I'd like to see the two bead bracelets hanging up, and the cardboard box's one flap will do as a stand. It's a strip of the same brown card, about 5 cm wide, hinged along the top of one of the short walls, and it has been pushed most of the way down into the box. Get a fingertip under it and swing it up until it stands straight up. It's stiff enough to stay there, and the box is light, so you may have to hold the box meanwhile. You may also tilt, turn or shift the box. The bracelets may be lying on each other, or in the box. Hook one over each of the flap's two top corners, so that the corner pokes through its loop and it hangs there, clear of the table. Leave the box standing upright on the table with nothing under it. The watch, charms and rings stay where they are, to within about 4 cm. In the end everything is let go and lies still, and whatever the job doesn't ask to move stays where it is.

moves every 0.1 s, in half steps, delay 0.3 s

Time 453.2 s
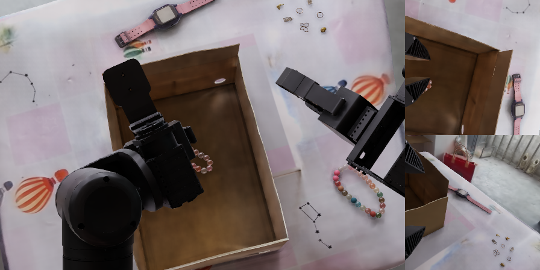C573 R533695329448559561567573486070e636621269 L482711314487592537589495545024e472658215

R549516468497472476492 L535556496480466490500
R546520470497472476494 L537554494478468489500
R541522473497472476492 L525554493478468489500
R538524476499472475494 L513556491478468491500
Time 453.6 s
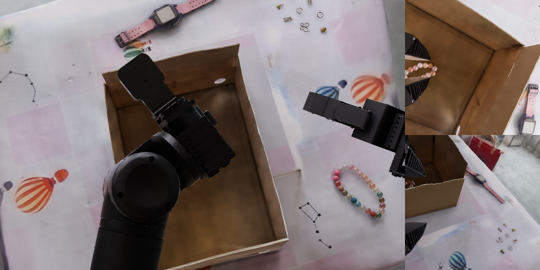C573 R544697322448570548580560499061e643609269 L491720317487596526576493564024e471656222

R534526477499472475492 L505558489476468491500
R532528476497474476494 L499558489476466491500
R530530477497474476492 L489536488482478497500
R526534476497472474494 L482512484489492503500
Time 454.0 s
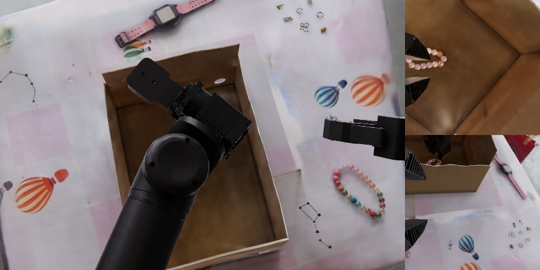C573 R552703315452580535587546516053e645603268 L497730318492599513560494580024e470652233

R520536475497472474492 L490506478492496500500
R520536475499472477494 L490508476490496499500e472490511
R521538473499472477492 L485510475489496501500e468488516
R521538471497474476495 L470508481490496505500
